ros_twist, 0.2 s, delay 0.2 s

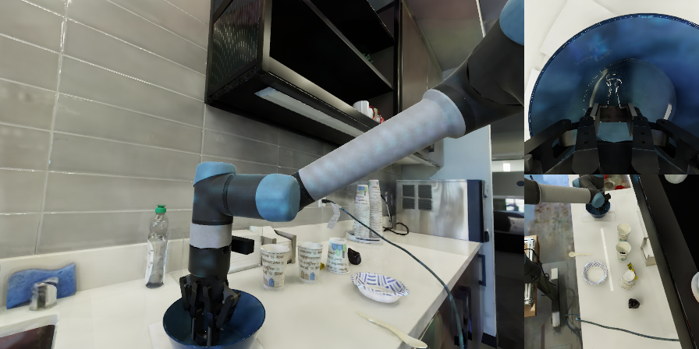R 483 431 31, 0 0 -100, -92 -40 0, 30. Camera 104 584 288, 82 -56 8, -57 -82 5

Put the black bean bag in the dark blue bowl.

twist: {linear: {x: -0.002, y: 0.002, z: 0.031}, angular: {x: 0.00, y: 0.00, z: 0.00}}
gripper: {position: 0.045}
